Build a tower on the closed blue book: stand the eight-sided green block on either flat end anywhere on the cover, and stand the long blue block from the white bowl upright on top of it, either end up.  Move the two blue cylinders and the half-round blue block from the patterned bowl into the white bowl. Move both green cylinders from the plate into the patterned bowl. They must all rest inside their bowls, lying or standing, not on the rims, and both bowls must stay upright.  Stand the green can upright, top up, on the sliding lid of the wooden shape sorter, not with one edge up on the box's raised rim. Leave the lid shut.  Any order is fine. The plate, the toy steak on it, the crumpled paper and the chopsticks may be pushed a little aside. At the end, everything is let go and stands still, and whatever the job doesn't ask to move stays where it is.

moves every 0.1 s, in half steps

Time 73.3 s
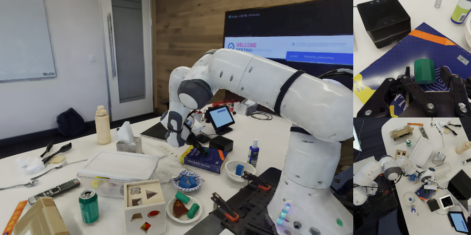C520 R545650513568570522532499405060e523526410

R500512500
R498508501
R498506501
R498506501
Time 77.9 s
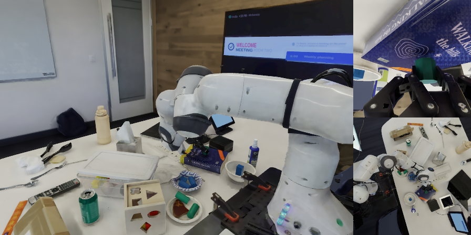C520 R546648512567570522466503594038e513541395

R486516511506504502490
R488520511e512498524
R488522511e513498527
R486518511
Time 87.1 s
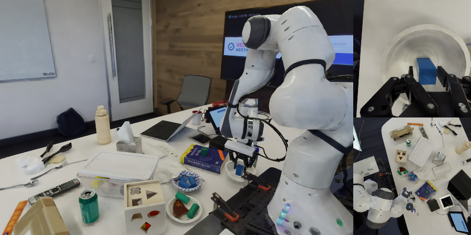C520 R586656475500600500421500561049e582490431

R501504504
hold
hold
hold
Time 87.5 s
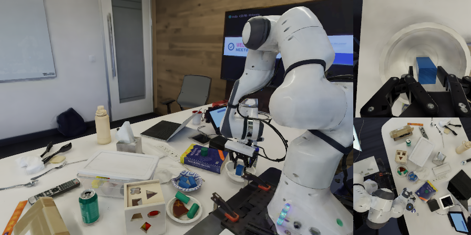C520 R586656476500600500421500561049e582490431

hold
hold
hold
R500498500500500500460
R500498500500500500460
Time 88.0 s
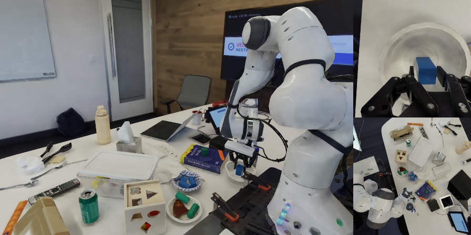C520 R586656476500600500421500561042e582491431

R500498500500500500460
R500498500500500500464
R501498498500500500471
R501498498500500500471
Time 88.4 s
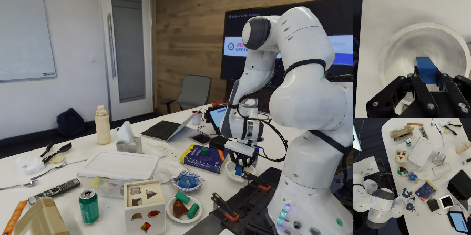C520 R586656476500600500421500561030e582490431

R501498498500500500471
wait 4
R500472500
R500444500
R487406509
R475374514
R455380524
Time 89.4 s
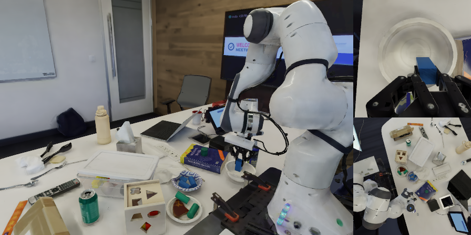C520 R585647480499600501420499560030e581484427

R439396530
R449432516
R450460521496504499490
R449478531495506496490
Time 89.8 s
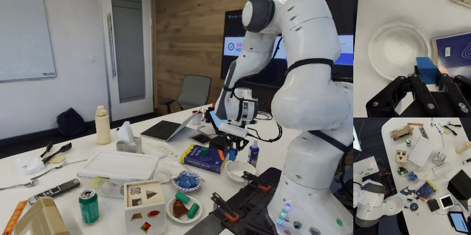C520 R576636484499600502419498559030e576477420

R443484544495506496490
R434484555497506497490
R430488561497506497490
R432492561497506497490
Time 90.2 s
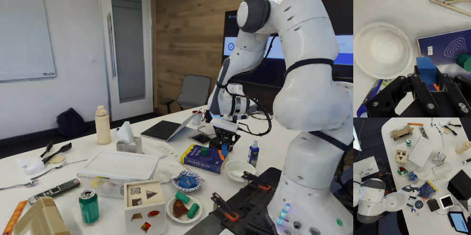C520 R567632492498600501419498559030e572478419

R433496564497506497490
R433498564497506497490
R433500564497506497490
R431500565497506497490
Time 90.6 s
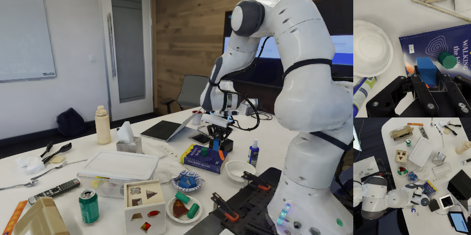C520 R557630500498600502419497559030e568480421

R431500563497506497490
R436500560497506495490
R450502548497506495490
R459514540497504495490
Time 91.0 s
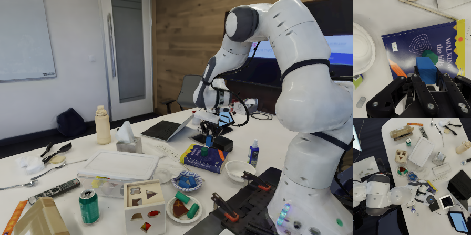C520 R548629508497600502419497559030e564484423

R466522532495504494490
R471528527495504494490
R472528523497506495490
R478522517497506495490
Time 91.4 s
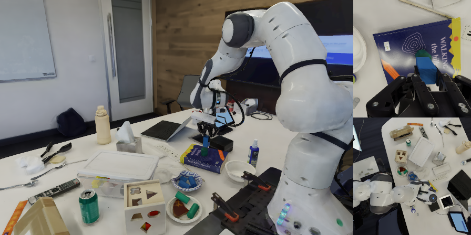C520 R545632512498600501419498559030e562488425

R482522511497506497490
R488520507497504497490
R488522505497504497490
R489524503497506497490
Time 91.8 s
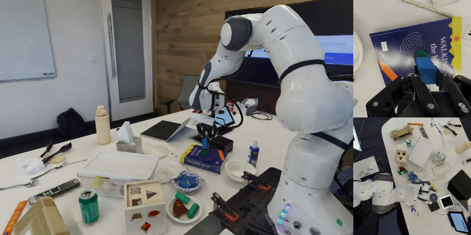C520 R545634512498600501419498559030e562490426

R489522503497506497490
R489516503499506498490
R488510505
R486506504
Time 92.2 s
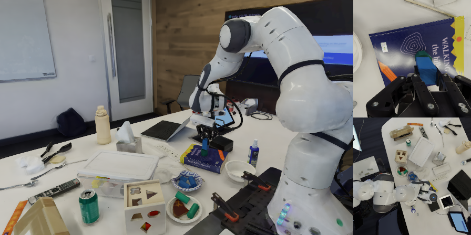C520 R545636512499600500419499559030e561492427

R486504504
R486504504
R489506503
R494504500
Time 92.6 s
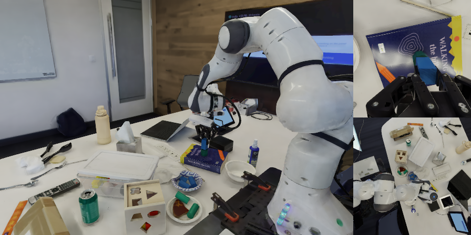C520 R543637513499600501420499560030e560492427

R498504499
hold
hold
hold
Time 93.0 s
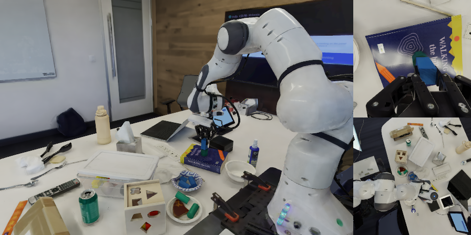C520 R543637513500600501421500561030e560493427

hold
hold
hold
R499500498498500501529
R499500498498500501529
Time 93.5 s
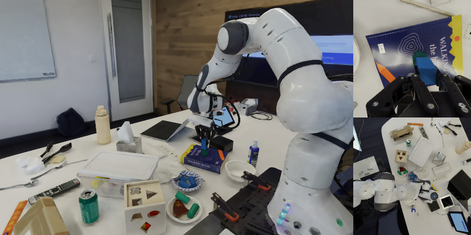C520 R543637513500600500421500561034e560493427

R499500498499500502529
R499500502500500500521
R499498502502500501512
hold
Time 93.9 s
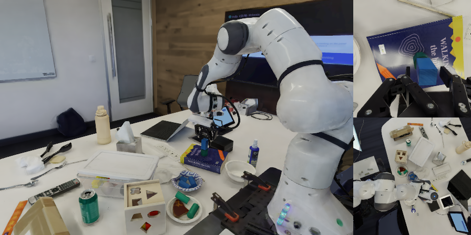C520 R543637512500600500421500561059e560493427

hold
hold
hold
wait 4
R500472500
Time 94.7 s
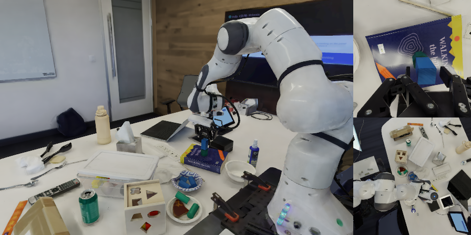C520 R543637513500600500421500561059e560492427

R501444498
R494406484498492501500
R487378465495484503500
R478396433493472502500
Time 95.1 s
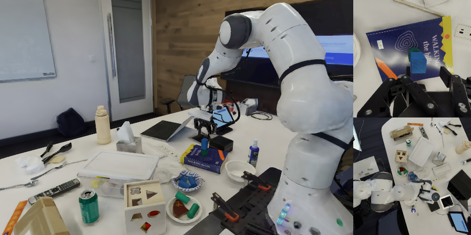C520 R541626515498600502419497559059e560488424

R473424407491462503500
R472470392489454503485
R472502390489448503485
R474522396489446501488
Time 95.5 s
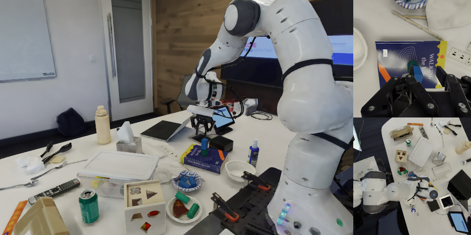C520 R535621502495600497409497540045e562480418

R477528410491446502500
R478528420493446502500
R480526427493444502500
R482524432493444502500
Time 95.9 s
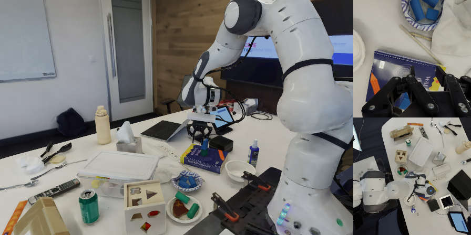C520 R530627491495599491401496516044e561479417

R482524434493444502500
R483526437493444502500
R481530438493444502500
R481532438494444500500
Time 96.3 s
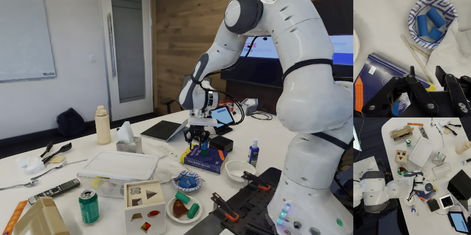C520 R526630482496599486400495493044e561480417

R480536440494444500500
R478538439492444500500
R478538439492444498500
R477540437492442498500
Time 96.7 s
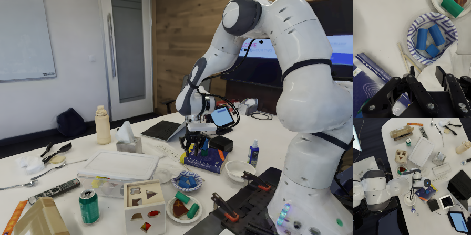C520 R521636472500598481407493464044e559482418

R476540434492442498500
R474542432491444495500
R473542429491444495500
R484530449495460494500
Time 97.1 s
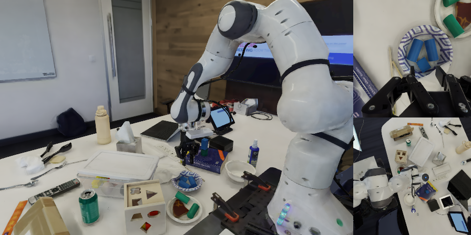C520 R516642462506597478419491442044e556485419

R485528452495464494500
R487524459495468494500
R489524459497468497500
R493518469497476497500
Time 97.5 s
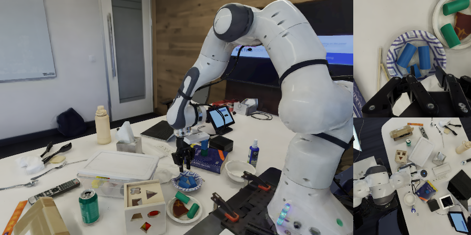C520 R513645456509597477427491433044e553487419

R498522479499482498500
R502522486499486498500
R503524488501488498500
R500524492501488498500
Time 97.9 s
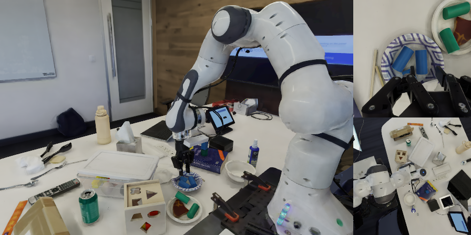C520 R513648452511596476430490429044e551488419

R498524493501488498500
R497524495502490499500
R495524496502490499500
R496522499502490499500
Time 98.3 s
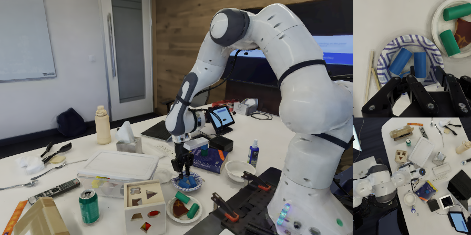C520 R513650451512596475432490428044e550490420

R498516501502492499500
R498512506502492499500
R498508508502492499500
R500506508502492499500
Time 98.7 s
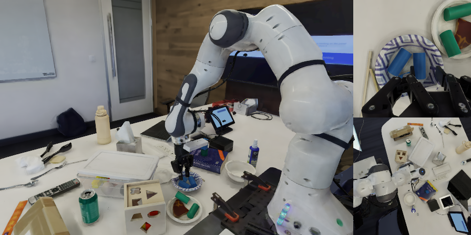C520 R513652450512596475432490427044e549491420

R500506506502492499500
R500506506502494499500
R499506504
R499504504
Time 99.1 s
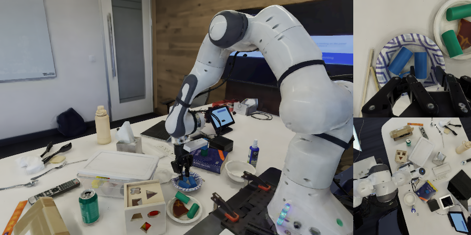C520 R513652451513596476434491425044e549491420

R499504502
hold
hold
hold
hold
